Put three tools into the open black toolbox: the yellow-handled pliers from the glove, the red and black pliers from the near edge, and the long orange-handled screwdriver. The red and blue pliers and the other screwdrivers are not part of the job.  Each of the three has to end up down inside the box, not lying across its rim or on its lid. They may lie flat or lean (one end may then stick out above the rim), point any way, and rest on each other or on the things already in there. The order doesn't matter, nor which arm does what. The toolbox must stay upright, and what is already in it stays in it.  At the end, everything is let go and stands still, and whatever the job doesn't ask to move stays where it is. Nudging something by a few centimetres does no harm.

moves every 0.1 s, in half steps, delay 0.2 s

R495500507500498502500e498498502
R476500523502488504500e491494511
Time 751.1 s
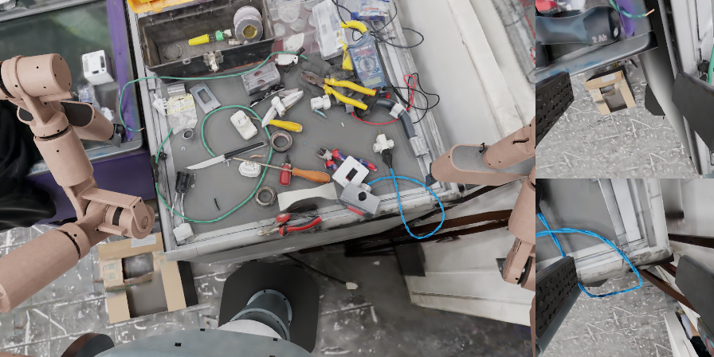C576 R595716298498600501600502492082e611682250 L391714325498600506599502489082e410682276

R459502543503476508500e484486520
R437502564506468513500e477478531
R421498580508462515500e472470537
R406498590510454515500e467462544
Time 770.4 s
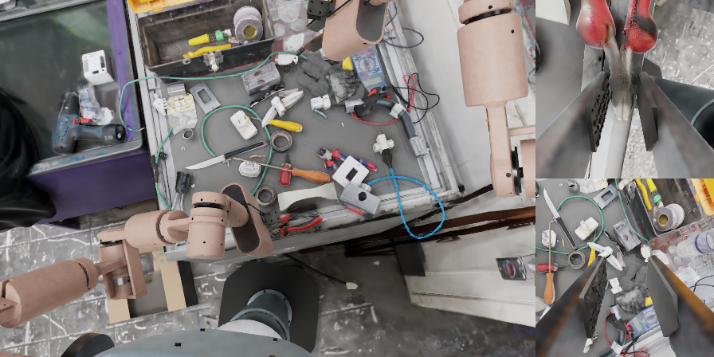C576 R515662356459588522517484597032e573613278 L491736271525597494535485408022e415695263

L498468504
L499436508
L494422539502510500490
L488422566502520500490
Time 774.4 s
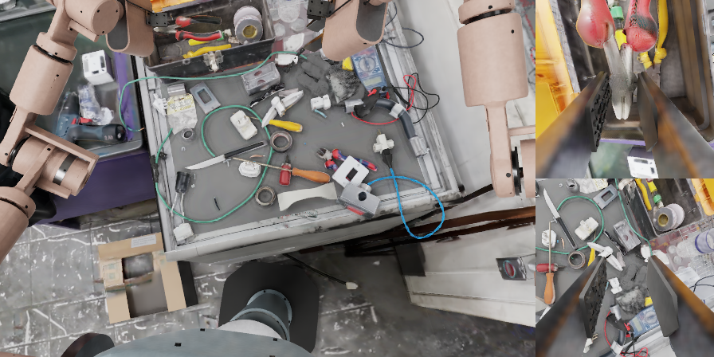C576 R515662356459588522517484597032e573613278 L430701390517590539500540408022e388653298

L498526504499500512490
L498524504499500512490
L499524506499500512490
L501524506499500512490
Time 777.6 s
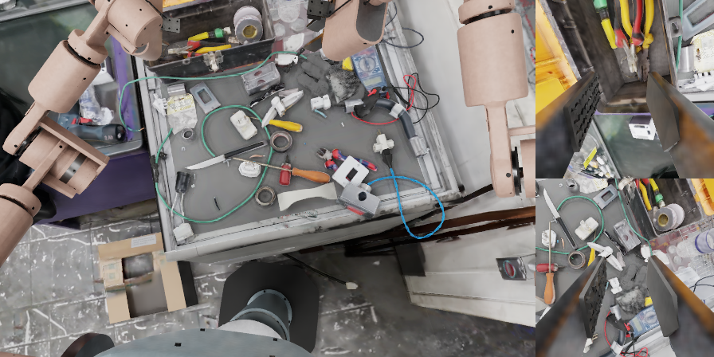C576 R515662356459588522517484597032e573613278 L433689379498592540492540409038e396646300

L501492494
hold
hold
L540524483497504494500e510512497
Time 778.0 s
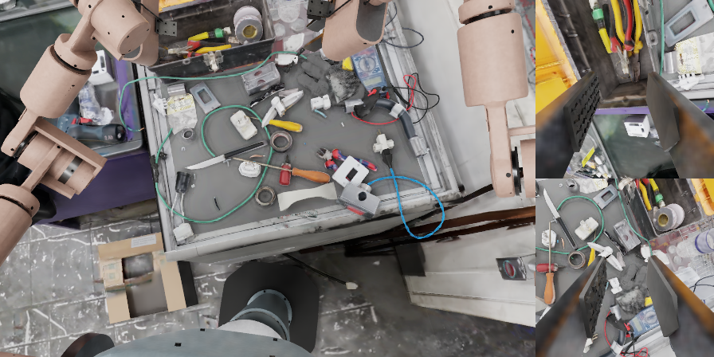C576 R515662356459588522517484597032e573613278 L434685375500592540492540409038e396649299

L643578435486514482500e537534488
L753632356470526465500e567556474
L675586391477520476500e548540480
L683588346469520475500e555542473
L754600257453520461500e574556457
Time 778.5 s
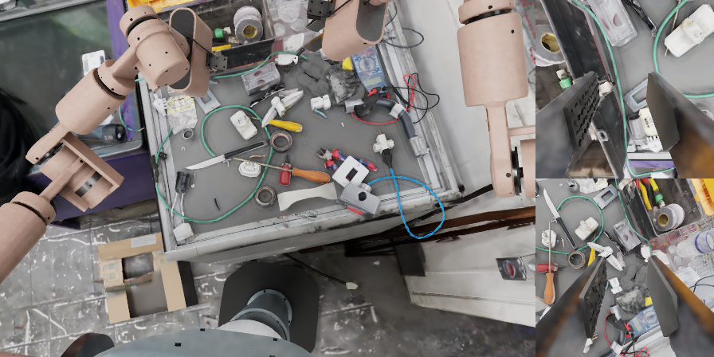C576 R515662356459588522517484597032e573613278 L470704355520595525486528405038e404655296

L665564324467518476500e551540468
L617536349472512483500e541528473
L605524361472506483500e535524476
L553512419485506492500e518516486
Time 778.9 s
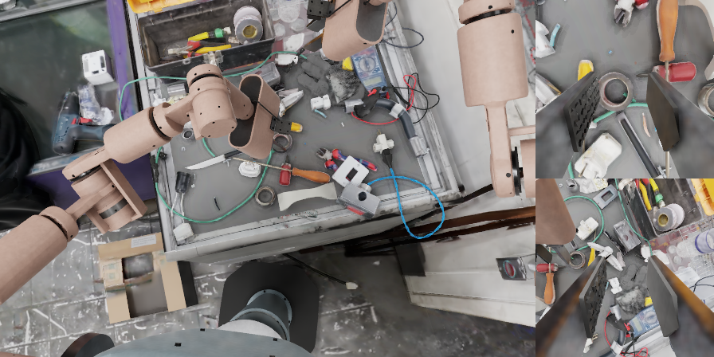C576 R515662356459588522517484597032e573613278 L506718319539592498481506402038e414663290

L508502485
hold
hold
hold
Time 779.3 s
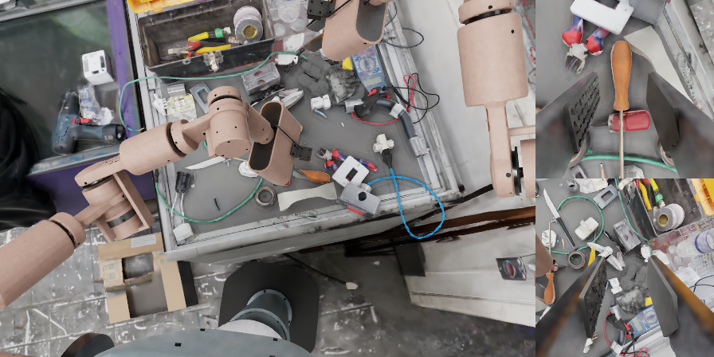C576 R515662356459588522517484597032e573613278 L514719308543590490478500402038e417665288

L500510500500500500494
L498520500500500500494
L498524500
L498526502
L498526502
L498524500
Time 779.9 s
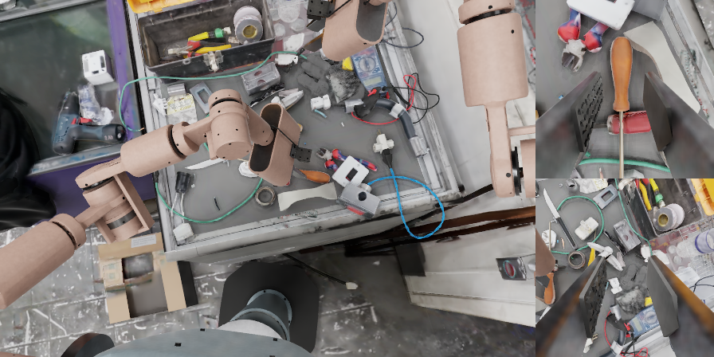C576 R515662356459588522517484597032e573613278 L513723308543590490479500402032e417667287

L498524500
L498526500
L498524500
L500524500
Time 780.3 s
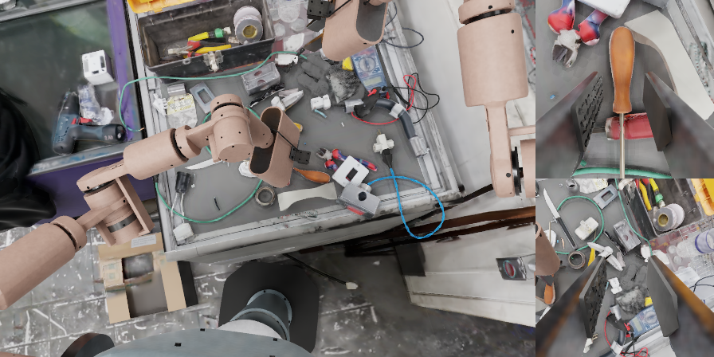C576 R515662356459588522517484597032e573613278 L513728308543590490479500402032e416669286

L500522500e505516487
L500520500e507516487
L500516498
L500514498
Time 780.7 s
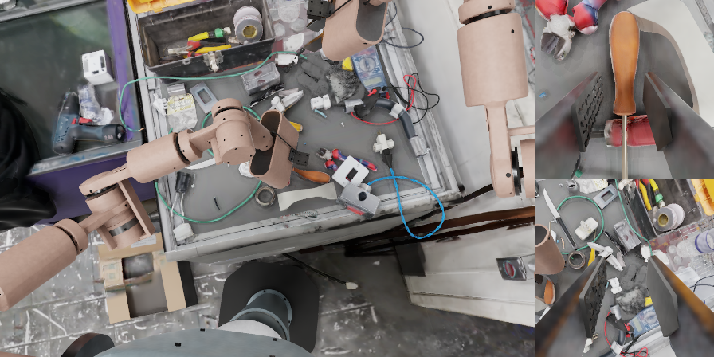C576 R515662356459588522517484597032e573613278 L513733309543590491479500402032e416671284

L500512500
L500510500
L500506500502502500468
L500502500502502500468
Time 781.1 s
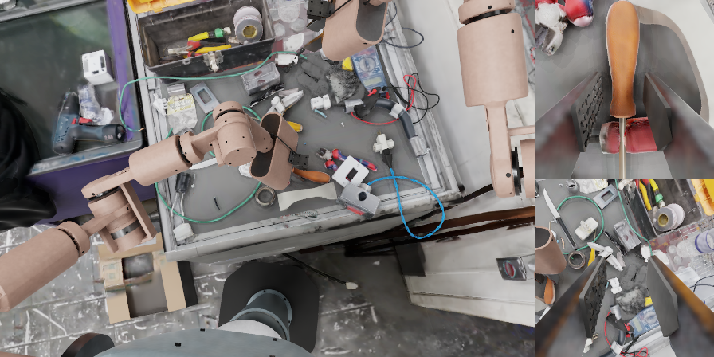C576 R515662356459588522517484597032e573613278 L513735309543590490479500402032e417673283

L500500500500500500478
L500500500500500500478
L500500500500500500478
L495474505
L489448509
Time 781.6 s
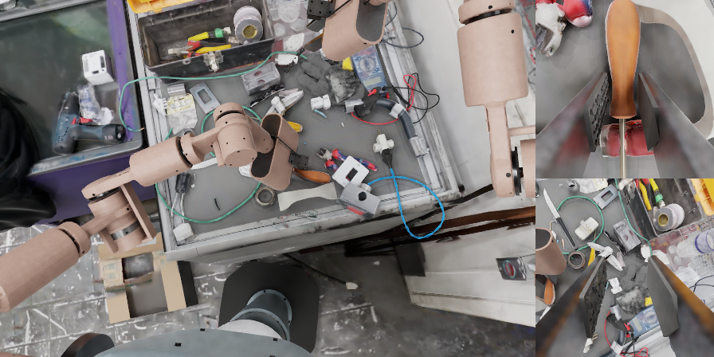C576 R515662356459588522517484597032e573613278 L513736309543590491478500402023e416672284

L482424516498494500490
L478412517494488501490
L476408519492482503490
L474408519490476503490
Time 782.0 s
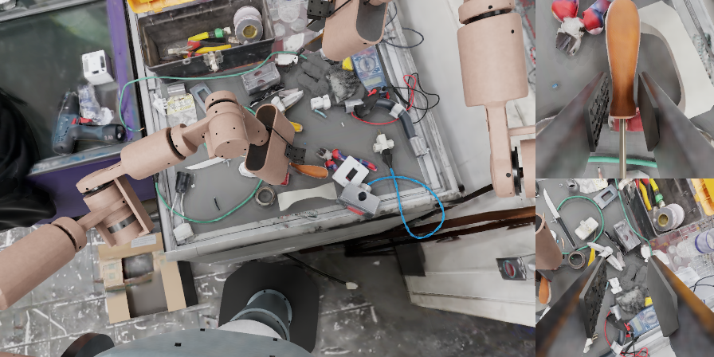C576 R515662356459588522517484597032e573613278 L510725310543590490481498402023e415669286

L474406519490476501490
L474406521490478501490e480440535
L474406521490478501490e478430535
L470406522490476503490
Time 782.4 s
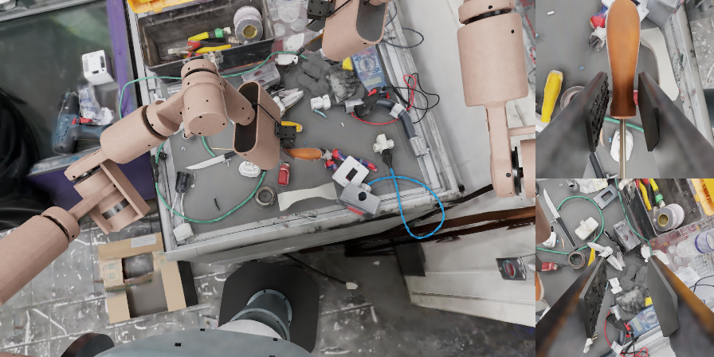C576 R515662356459588522517484597032e573613278 L504703314543590490501488401023e413659292

L474414519490478503490
L478422517492482501490
L489456509486466504490
L498486504478450505490e495488505
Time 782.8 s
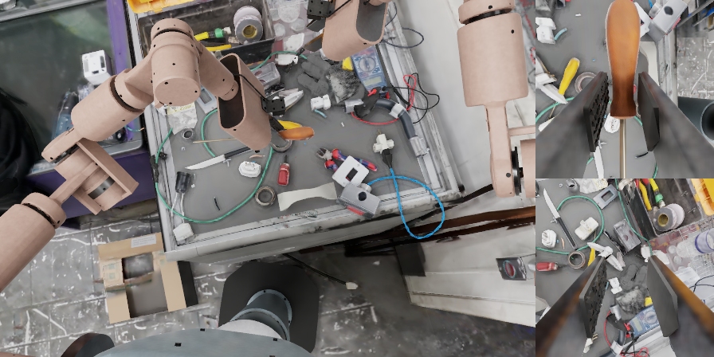C576 R515662356459588522517484597032e573613278 L498685318543590490518481403023e411648297

L500498500470436505490e496496502
L498502500463424508490
L500500500463422508490
L502498498463422508490
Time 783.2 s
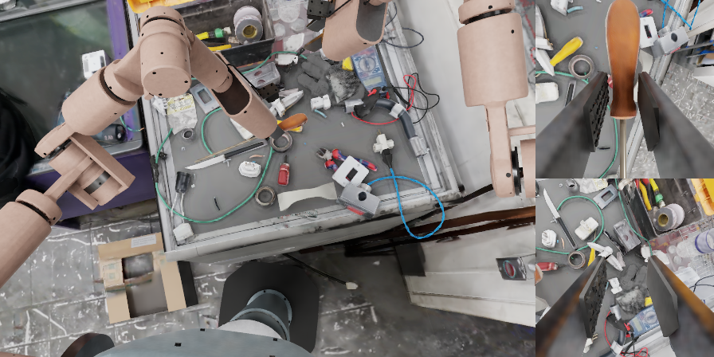C576 R515662356459588522517484597032e573613278 L498683319543590492562464431023e411646297

L500500500463422508490
L502500500463422508490e498500500
L502500500462422506490e494496503
L500500500463422508490
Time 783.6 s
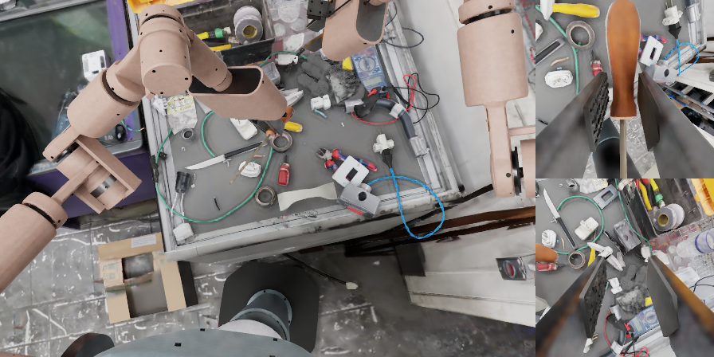C576 R515662356459588522517484597032e573613278 L498684318542590491590457493023e413647296

L498500500469434508490
L500500498474446505490
L502500500486472502490
Le491492505
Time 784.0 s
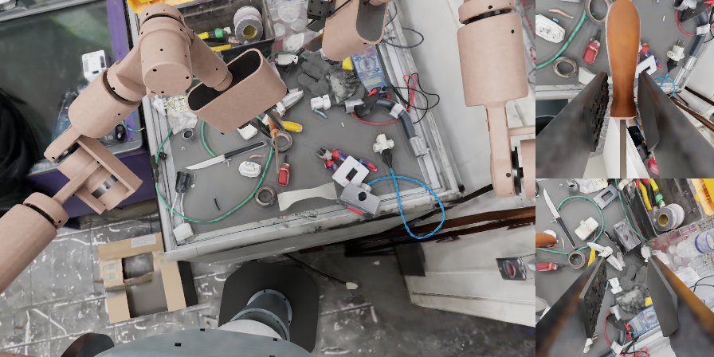C576 R515662356459588522517484597032e573613278 L498683319542590491583466545023e413647296

Le489490507
hold
hold
hold
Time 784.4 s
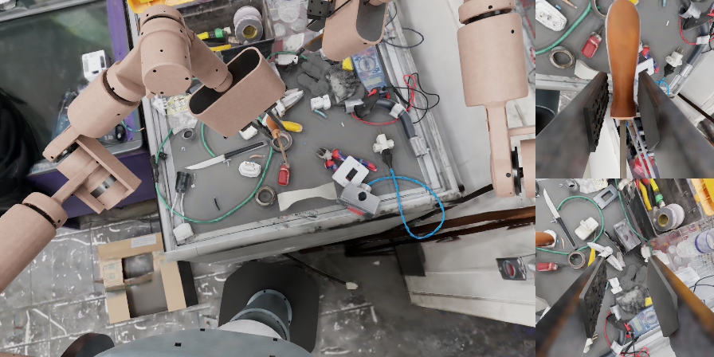C576 R515662356459588522517484597032e573613278 L498684318543590491580468551023e412647296

hold
L496500515502494502490e498498500
L486504552502478504490e496496502
L470506602504458504490e494494503
L444508643505442505490e490492503
L417512667507432507490e489488505
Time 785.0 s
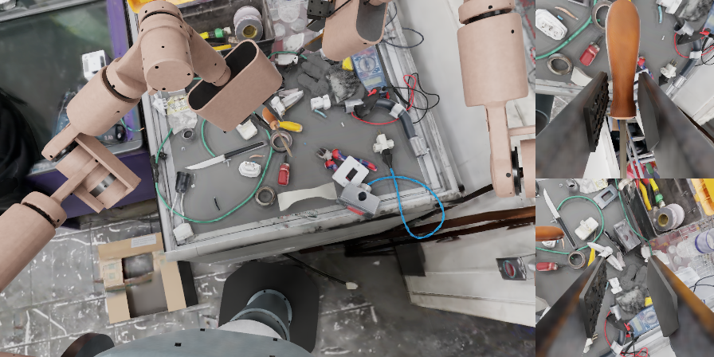C576 R515662356459588522517484597032e573613278 L495684329542591499570468564023e412646297

L389514674509424509490e487488506
L363518669507422511490e489486505
L346518651508424513490e489484505
L341516625508428513490e489486505
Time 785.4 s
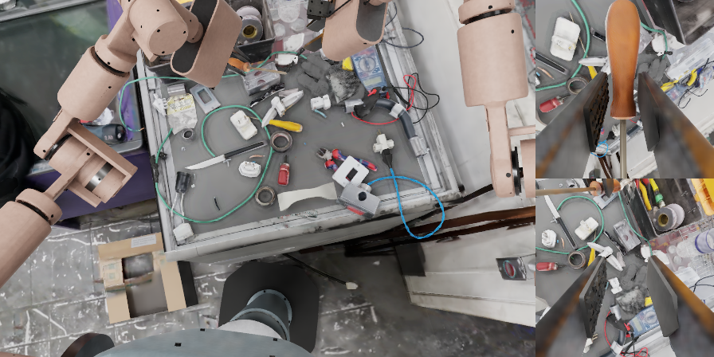C576 R515662356459588522517484597032e573613278 L472688366529593524528468590023e410644298

L348516598510440513490e488490503
L367514570508452513490e490492503
L399510546505464509490e494490503
L440504525503478506490e496492502
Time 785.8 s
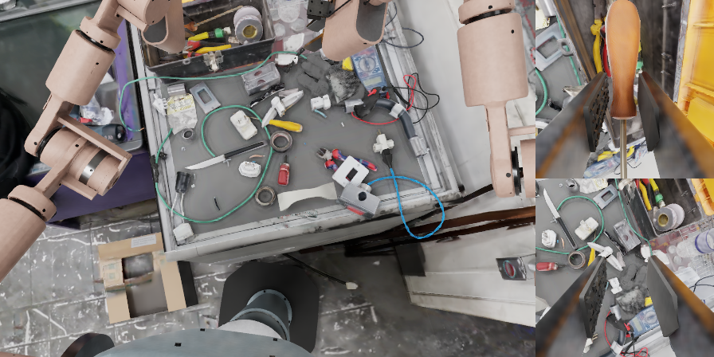C576 R515662356459588522517484597032e573613278 L440691388504592538488463592023e408642298

L477500509500492502490e498494502
L496496504
hold
hold
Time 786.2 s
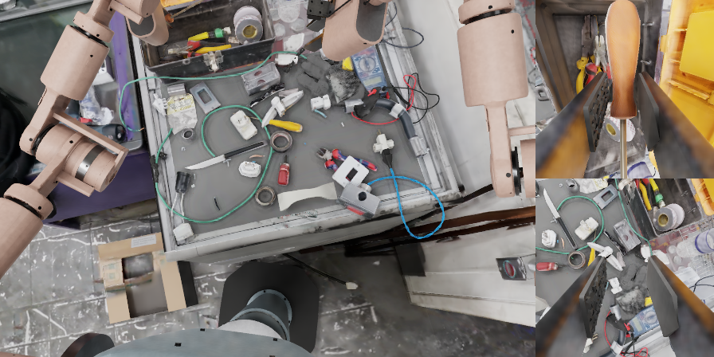C576 R515662356459588522517484597032e573613278 L432692391498592539479462590023e407641299

hold
hold
L498512502
L498522504
L498526504
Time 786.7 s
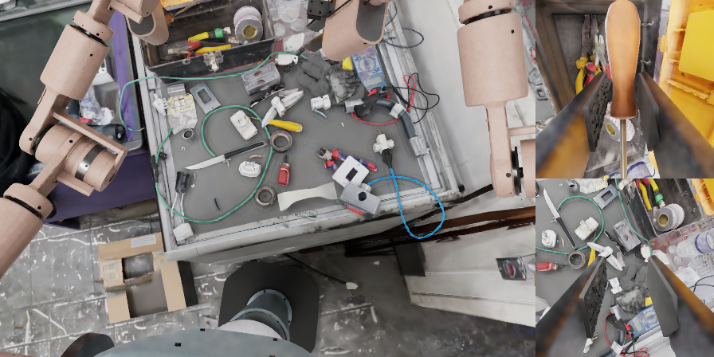C576 R515662356459588522517484597032e573613278 L433692391499592540479461590023e407641299

L498526504
L498526504
L498528504e484508502
L496528504e482506504
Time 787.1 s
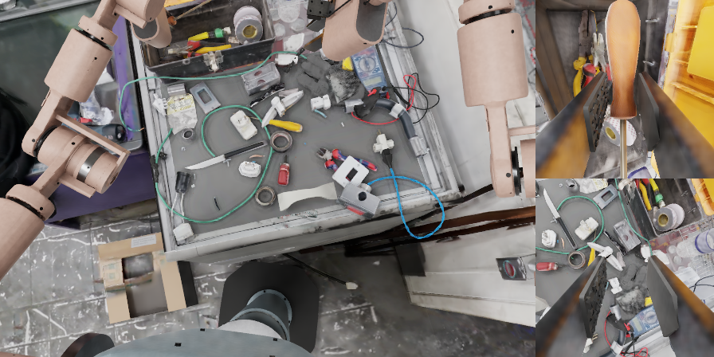C576 R515662356459588522517484597032e573613278 L433697392499592539479461590023e406642298

L495528505
L496526504
L498526504
L498526504
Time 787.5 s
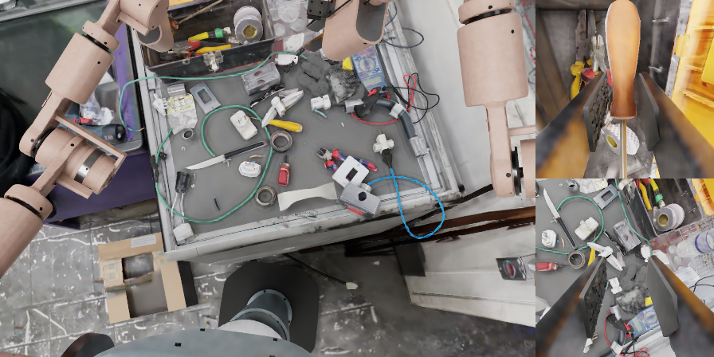C576 R515662356459588522517484597032e573613278 L432703393499592539480461590023e405644299

L498526504
L498528504
L498528504
L498526504
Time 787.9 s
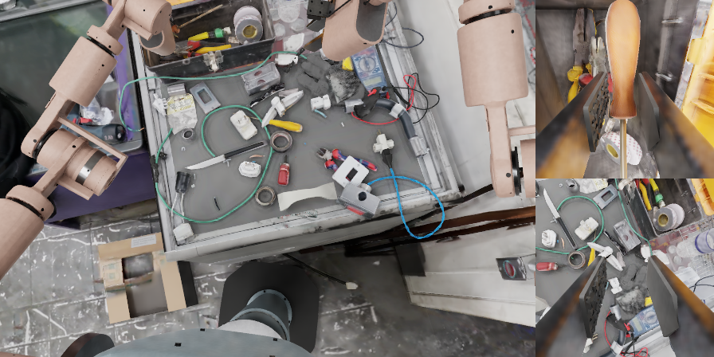C576 R515662356459588522517484597032e573613278 L432708395499592539479461590023e405645298

L498526504502500502490e490502503
L498526504e490502503
L495528505
L496524502
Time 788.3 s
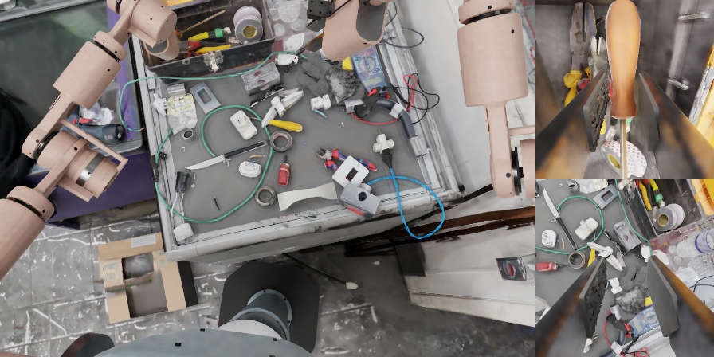C576 R515662356459588522517484597032e573613278 L432714395499592540480460590023e404646298

L500520502
L500516502e504490502
L500514502
L500508502500500500514
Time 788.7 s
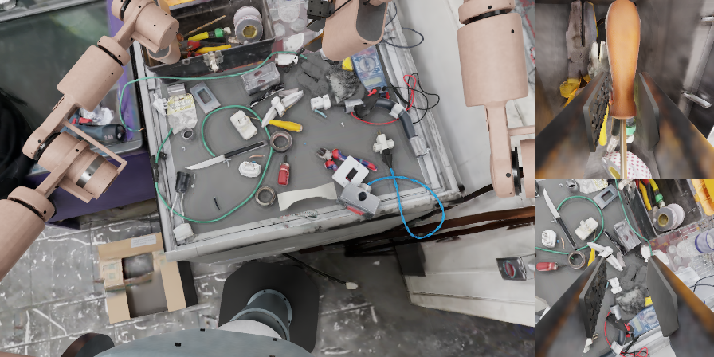C576 R515662356459588522517484597032e573613278 L431719396498592540480461590023e404646298

L500502500500500500514
L500500500500500500506
hold
hold
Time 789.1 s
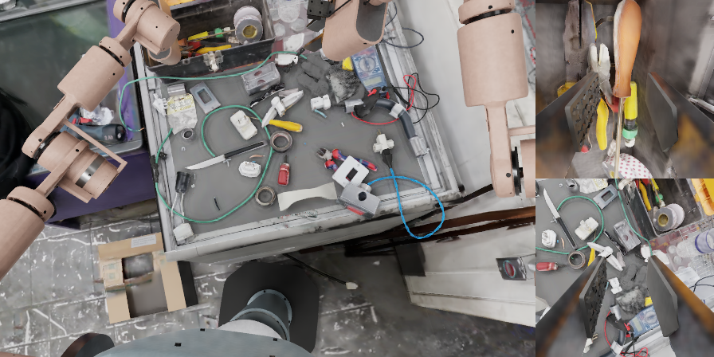C576 R515662356459588522517484597032e573613278 L431720396498592540480460590036e404646299

hold
L500470500
L500442500
L503418492
L504406483
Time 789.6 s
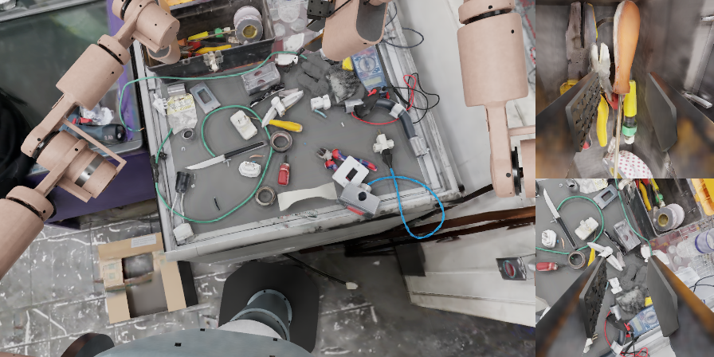C576 R515662356459588522517484597032e573613278 L431714396498592540480460590036e403645299

L510412463
L514420444
L515428438
L515432436
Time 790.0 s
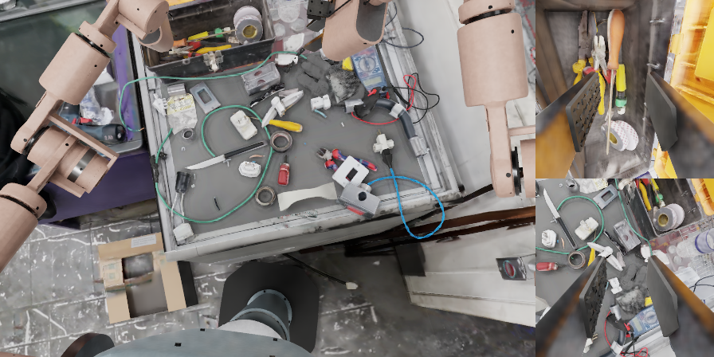C576 R515662356459588522517484597032e573613278 L434695388498592540480460589036e401644300

L515436440
L514442446
L509468471
L503492492
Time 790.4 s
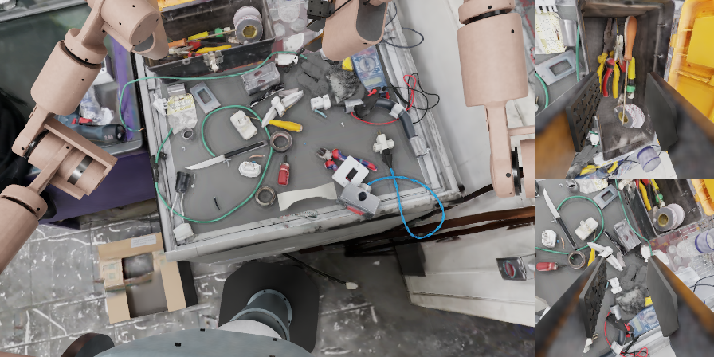C576 R515662356459588522517484597032e573613278 L436682375498592540480460589036e400646299

hold
hold
hold
hold
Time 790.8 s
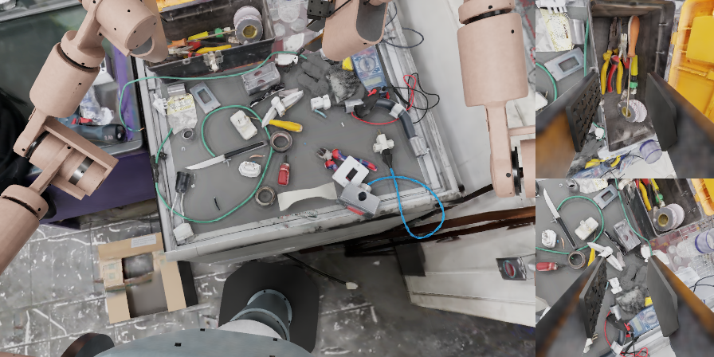C576 R515662356459588522517484597032e573613278 L437680374498591540480460589036e400646299

hold
hold
hold
hold
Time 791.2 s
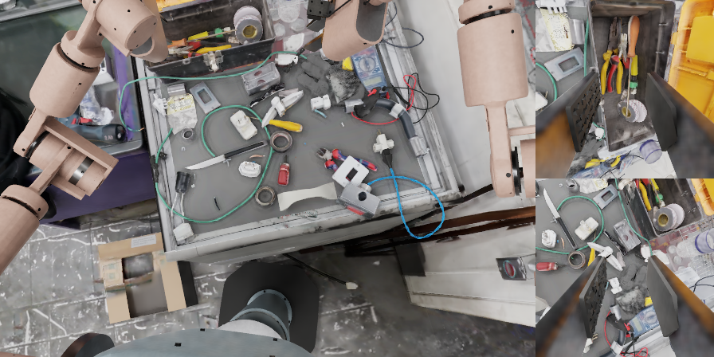C576 R515662356459588522517484597032e573613278 L437680374498591540480460589036e400646299

hold
hold
hold
hold
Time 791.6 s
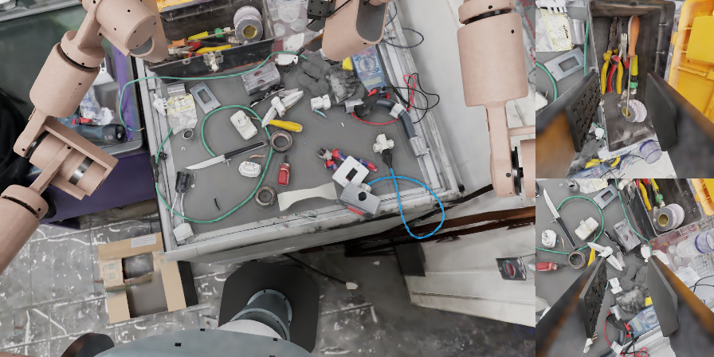C576 R515662356459588522517484597032e573613278 L437680374498591540480460589036e400646299

hold
hold
